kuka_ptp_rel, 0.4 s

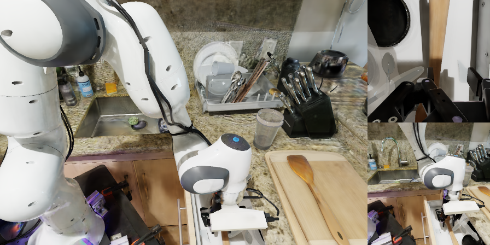R joints -22 14 -15 -147 -7 159 -83, 346 -281 115, -8 -8 -99, -80 61 1, 50. Camera 53 -447 779, 51 61 -61, 77 -64 0

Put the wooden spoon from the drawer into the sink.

PTP_REL {A1 0.40, A2 -0.02, A3 -0.36, A4 0.13, A5 0.49, A6 -0.40, A7 -0.34}
GRIP(49.7)
